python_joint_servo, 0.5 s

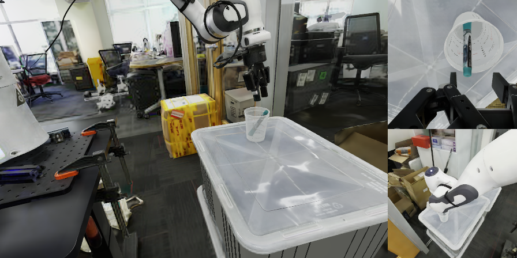R joints 34 55 -28 -88 16 141 63, 714 102 172, 12 -19 -97, 85 53 0, 51. Camera 328 -520 386, 19 89 -42, 96 -25 -9
arm.servo_j([0.595, 0.961, -0.483, -1.533, 0.273, 2.468, 1.101])
arm.gripper.move(0.051)

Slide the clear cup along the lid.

arm.servo_j([0.564, 1.072, -0.458, -1.460, 0.301, 2.495, 1.176])
arm.gripper.move(0.029)
